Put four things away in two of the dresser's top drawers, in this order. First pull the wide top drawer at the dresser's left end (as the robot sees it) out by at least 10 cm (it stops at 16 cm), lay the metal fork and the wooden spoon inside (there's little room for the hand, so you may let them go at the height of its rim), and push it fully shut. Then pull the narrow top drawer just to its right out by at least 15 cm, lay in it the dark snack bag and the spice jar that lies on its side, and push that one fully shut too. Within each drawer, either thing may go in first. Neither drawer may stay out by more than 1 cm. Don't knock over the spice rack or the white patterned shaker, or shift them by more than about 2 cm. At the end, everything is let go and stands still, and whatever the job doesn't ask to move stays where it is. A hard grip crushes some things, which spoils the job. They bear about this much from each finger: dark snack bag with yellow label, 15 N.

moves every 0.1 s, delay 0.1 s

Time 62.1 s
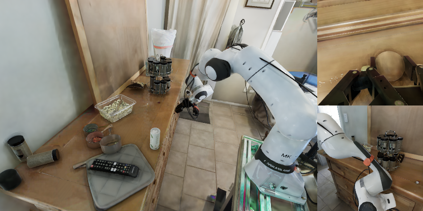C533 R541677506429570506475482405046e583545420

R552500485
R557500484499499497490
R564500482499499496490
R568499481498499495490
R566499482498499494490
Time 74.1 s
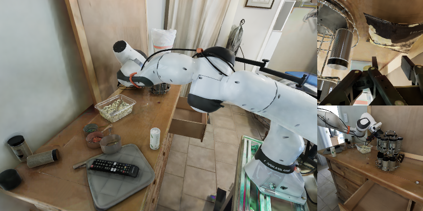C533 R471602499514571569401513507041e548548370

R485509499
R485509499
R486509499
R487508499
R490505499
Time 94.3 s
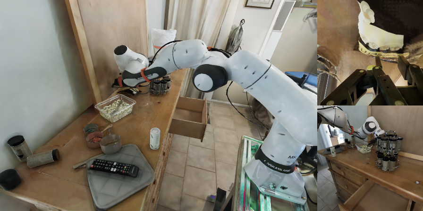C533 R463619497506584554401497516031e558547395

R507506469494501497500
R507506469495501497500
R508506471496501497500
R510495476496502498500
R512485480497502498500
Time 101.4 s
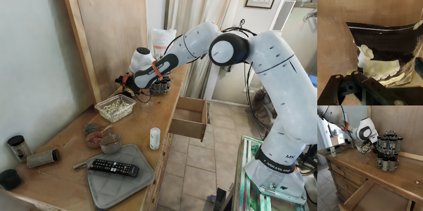C533 R458623480468589533412460524078e569526396

R497499500
R497499499
R498499499
hold
hold
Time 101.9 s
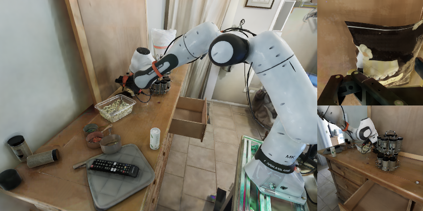C533 R457623480467589533411459522078e569526396

hold
hold
hold
R500500499500500500476
R500500499500500500476
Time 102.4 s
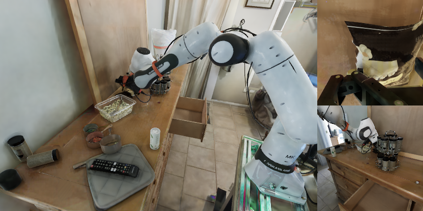C533 R457623480467589533411459521076e569526396

R500500499500500500479
R500501499500500500489
hold
hold
hold
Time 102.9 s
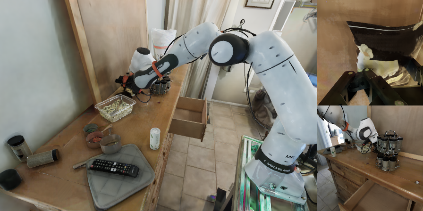C533 R457623480467588533411459521054e569526396

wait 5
R502492498
R503484497
R505473495
R508462493
R510459491
R513462489
R514474489498501497500
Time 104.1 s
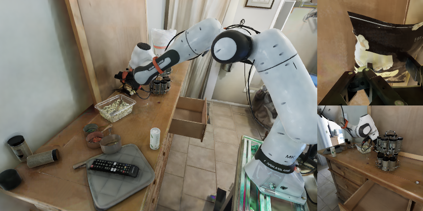C533 R456614480465587534412457520054e571523395

R513485490498501497500
R512494491498501497500
R511498492498500497500
R510498493498500497500
R509496493
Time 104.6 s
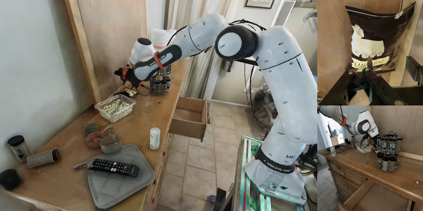C533 R458611479466588533412458521054e572519394

R508495495
R506495496
R504497498
R502499499
hold
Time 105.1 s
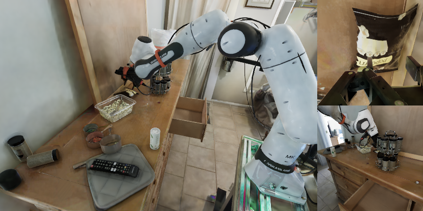C533 R460609477468589532411460522054e573518393

R499502501
R499502501
R498501502
R498500502
R498500502
R498500502
R498500502
R498500502
R498500502
R498500502
R498500502
R498500502
R498500502
R498500501
R498501501
R498501501
R498501501
hold
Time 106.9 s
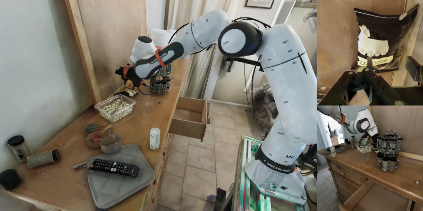C533 R460610477468589532411460522054e573518393

hold
hold
hold
hold
R498506497499503501524
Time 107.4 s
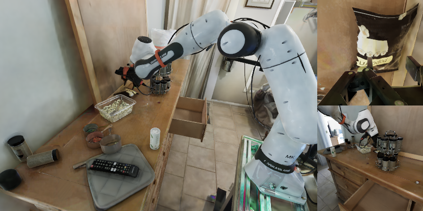C533 R459610477468589532411460522054e573518393

R496511495497505501524
R492520499497505501520
R489524503498505501512
R490520505499504501500
R489519507499503501500
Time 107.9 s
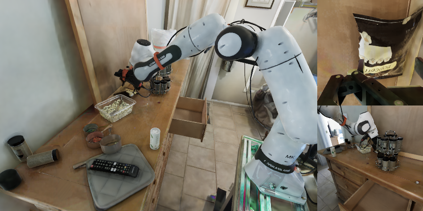C533 R458616477468590531412460525078e571521395

R490516507
R490513507
R492509506
R493508505
R495507504
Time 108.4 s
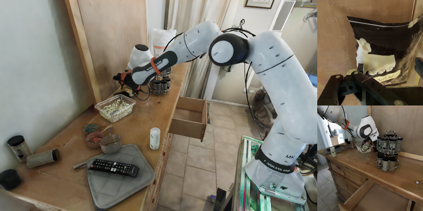C533 R455621479468590530412460525078e569527397

R496507504
R497506503
R497506503
R498505502
R499504502
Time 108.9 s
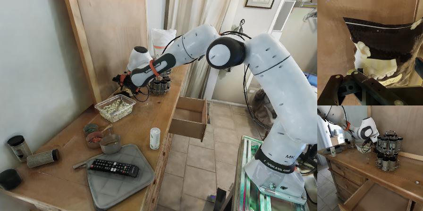C533 R454624480468590530412460526078e568529397

R499504501
R499503501
R499502501
hold
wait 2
R500501501501502500476
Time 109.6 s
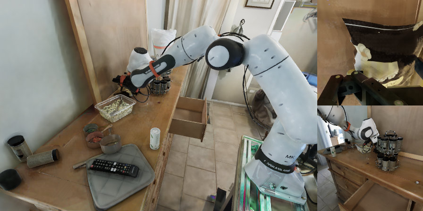C533 R454625480468590530412460526078e567530398

R500501500501502500476
R501502500501501500479
R501502500501501500488
R500502499
R499502500
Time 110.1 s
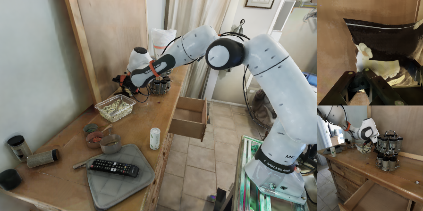C533 R455624480468590530413460528054e567530397

R499502500
R499502500
R499502500
R499502500
R499502500
R499502500
R499502500
R499502500
R499502500
R499502500
R499502500
R499502500
R499502500
R499502500
R500495498
R501487497
R503476495
R505464493
R506457492
R507454490
R506462489
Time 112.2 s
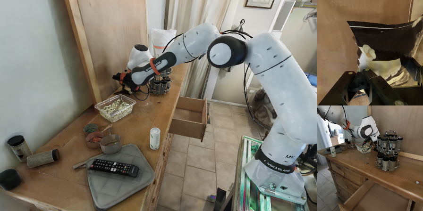C533 R455619481468589531413459528054e568528397

R507475489
R508487488
R509494489
R509496490499499497500
R509495491
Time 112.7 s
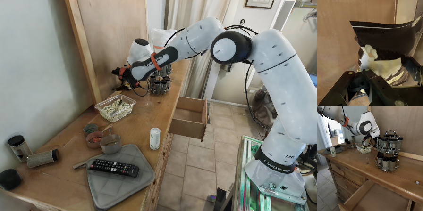C533 R454613480466588532414457527054e570524395

R509495492
R508495494
R506497496
R504499499
hold
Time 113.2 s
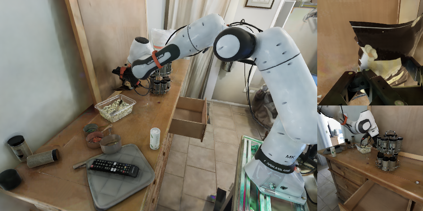C533 R457611478468589531413459527054e571521394

R499502502
R498502502
R498501503
R498501503
R498501503
R498501503
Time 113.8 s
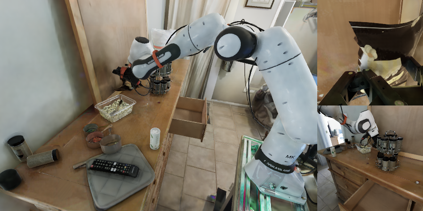C533 R457611477468590531412460527054e571521394

R498501502
R497501502
R497501502
R497501502
R497500502
R497500502
R498499502
R498500501
hold
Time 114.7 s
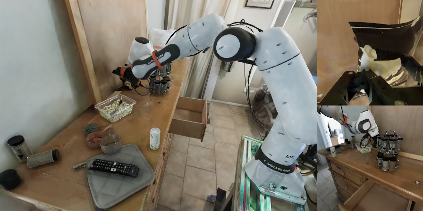C533 R456612478468589531412460526054e571521394

hold
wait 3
R511495489
R521490479
R524489477499500500500
R532484469
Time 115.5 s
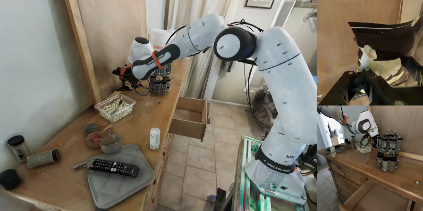C533 R457611476468590531412460526054e572519393

R539481465
R544479459498501501500
R540483464
R542483462
R543483459498501501500
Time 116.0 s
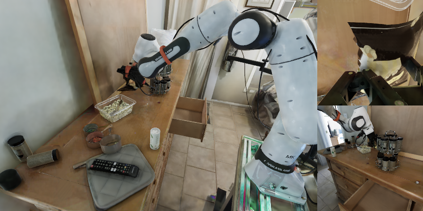C533 R466605467468590530412460525054e579508387

R545483456
R539485461
R540484460498501501500
R541484459
R544483456
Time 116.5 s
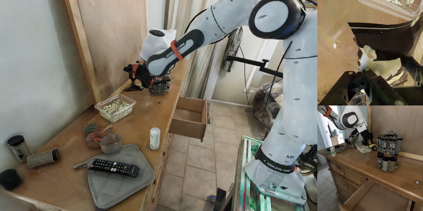C533 R477600457469591529411461524054e589499380

R538486461498501502500
R539485460498501502500
R540485459497501502500
R542484456497501502500
R536486461497501502500
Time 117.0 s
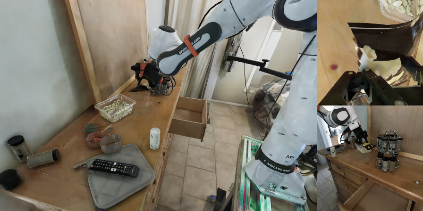C533 R487595447469591527411462524054e599492372

R538486460498501502500
R540486459
R544486456497501501500
R538488462497501501500
R542488462497501501500
